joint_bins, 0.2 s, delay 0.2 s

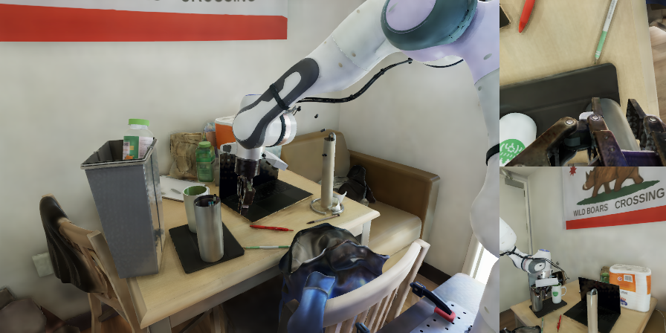R joints -16 31 27 -108 -6 136 -61, 625 128 148, -2 18 -98, -94 32 8, 30. Camera -58 507 586, 80 -48 -36, -52 -85 -3

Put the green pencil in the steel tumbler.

141 138 116 135 118 126 149 86
